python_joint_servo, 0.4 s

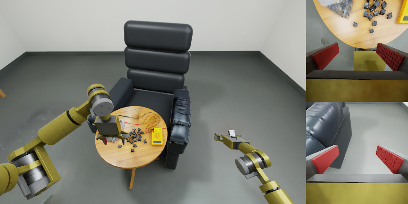R joints -100 90 -105 102 -20 -45 -158, 570 -431 54, 75 -3 -66, -2 -100 1, 83. L joints -125 -93 144 -90 -29 112 -61, 450 201 158, 0 0 -100, 0 -100 0, 83. Torso joints 134. Base. Camera 61 0 839, 71 0 -70, 0 -100 0
right.servo_j([-1.754, 1.578, -1.826, 1.772, -0.353, -0.793, -2.754])
right.gripper.move(0.083)
left.servo_j([-2.185, -1.617, 2.515, -1.577, -0.502, 1.955, -1.056])
left.gripper.move(0.083)
torso.move(0.134)
base.move(0.000, 0.000, 0.000)

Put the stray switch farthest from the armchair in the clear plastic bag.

base.move(0.016, -0.011, 0.000)
